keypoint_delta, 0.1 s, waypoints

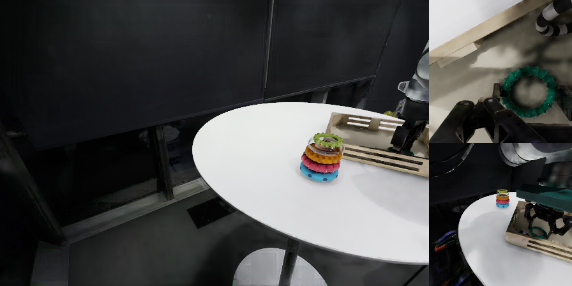R 568 348 555, 0 100 -1, -86 0 -50, 67. Camera 360, -2 47 88, 100 4 0

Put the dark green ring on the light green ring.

R500498500462500479537501521
